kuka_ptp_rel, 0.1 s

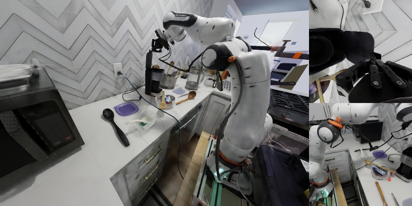R joints -21 24 -10 -63 39 122 39, 766 -289 402, 72 14 -67, 66 14 74, 0. Camera 160 493 480, 48 -70 -53, -80 -59 6

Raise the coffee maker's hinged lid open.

PTP_REL {A1 0.03, A2 -0.06, A3 -0.01, A4 -0.08, A5 0.00, A6 0.02, A7 0.00}
